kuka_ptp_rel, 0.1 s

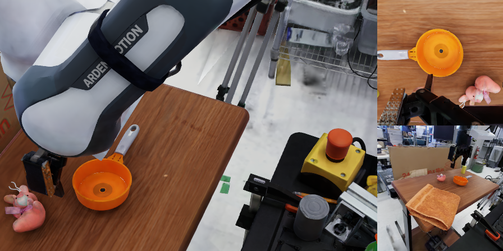R joints 11 20 -7 -122 -2 144 3, 575 37 109, 3 -5 -100, -6 100 -5, 88. Camera 222 406 755, 28 -59 -75, -90 -43 0

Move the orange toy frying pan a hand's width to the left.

PTP_REL {A1 0.04, A2 0.06, A3 0.01, A4 0.01, A5 -0.14, A6 0.07, A7 -0.05}
